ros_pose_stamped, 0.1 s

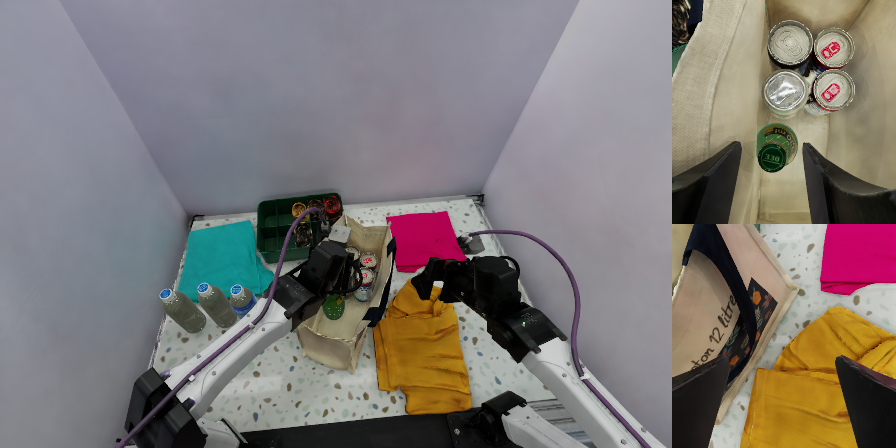R 300 -197 231, 83 28 -48, 14 -94 -32, 85. L 341 40 219, 74 -27 -62, -35 -94 -1, 49. Camera -42 51 901, 62 -4 -78, -9 -100 -2
right_pose: {position: {x: 0.2998, y: -0.1969, z: 0.2315}, orientation: {x: -0.859, y: 0.020, z: -0.480, w: 0.177}}
right_gripper: {position: 0.0852}
left_pose: {position: {x: 0.3411, y: 0.0399, z: 0.2195}, orientation: {x: 0.886, y: -0.161, z: 0.428, w: 0.074}}
left_gripper: {position: 0.0492}

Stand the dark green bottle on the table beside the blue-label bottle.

right_pose: {position: {x: 0.2999, y: -0.1971, z: 0.2316}, orientation: {x: -0.859, y: 0.020, z: -0.481, w: 0.176}}
left_pose: {position: {x: 0.3329, y: 0.0438, z: 0.2150}, orientation: {x: 0.890, y: -0.153, z: 0.424, w: 0.070}}
left_gripper: {position: 0.0498}
